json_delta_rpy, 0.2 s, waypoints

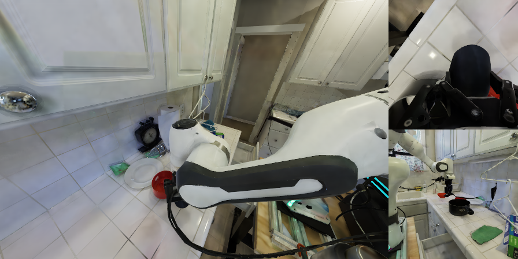R 464 345 106, 0 0 -100, 72 69 0, 70. Camera 321 561 584, 39 -76 -51, -87 -49 7

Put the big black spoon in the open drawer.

{"arm": {"position": {"x": 1.0, "y": 1.0, "z": 1.9}, "rotation": {"roll": -0.1, "pitch": 0.3, "yaw": 0.5}, "grip": 0.34}}
